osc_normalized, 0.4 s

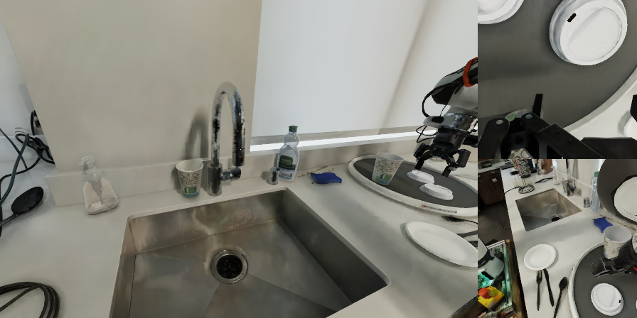R 445 -365 98, -9 36 -93, -96 23 18, 87. Camera 122 550 395, 84 -36 -40, -37 -93 5

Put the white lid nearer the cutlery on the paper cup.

[-0.042, -0.012, -0.092, -0.051, 0.025, -0.006, -0.99]
